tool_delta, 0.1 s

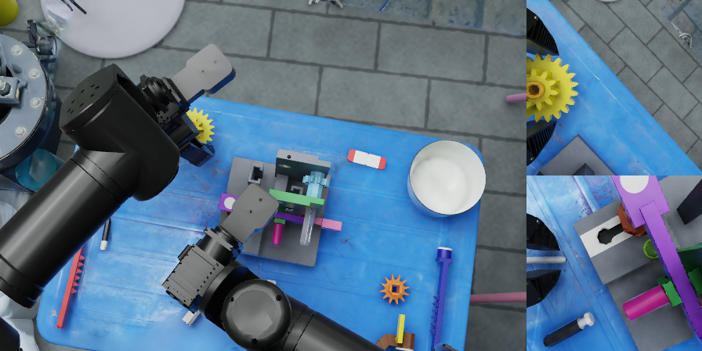R -67 1069 66, 1 100 0, 79 0 -61, 21. L -108 1047 288, 21 97 15, 58 0 -82, 69. Camera 1089, 0 98 21, 100 0 0

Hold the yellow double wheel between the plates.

R502499469503500495500 L500500500500500500459
